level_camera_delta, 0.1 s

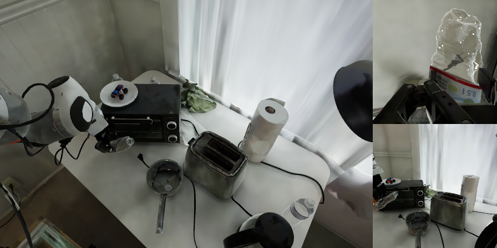R -294 740 471, 23 97 -1, 3 0 100, 57. Camera 913, 0 79 62, 100 0 0

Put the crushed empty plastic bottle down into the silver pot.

R541481472499507487460
